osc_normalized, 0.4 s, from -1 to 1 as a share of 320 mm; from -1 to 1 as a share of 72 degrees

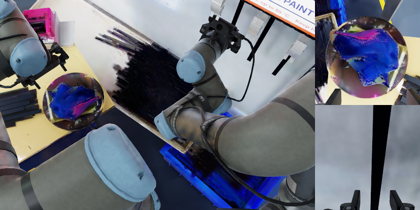R 639 -184 989, 72 -49 -49, -56 -83 1, 45. L 437 368 1017, -12 -10 -99, -65 76 0, 88. Camera 44 39 1903, 33 1 -94, 2 -100 0

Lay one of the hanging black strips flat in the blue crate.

[0.033, -0.024, -0.027, 0.000, 0.000, 0.000, 0.23, 0.000, 0.000, -0.001, 0.000, 0.000, 0.000, -1.00]
